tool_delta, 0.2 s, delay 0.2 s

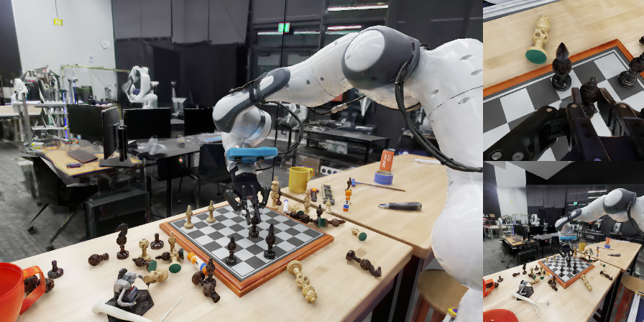R 48 320 658, 23 64 -73, -96 1 -29, 20. Camera 416, 1 24 97, 100 -5 0

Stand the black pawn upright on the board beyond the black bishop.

R497500513499502499480
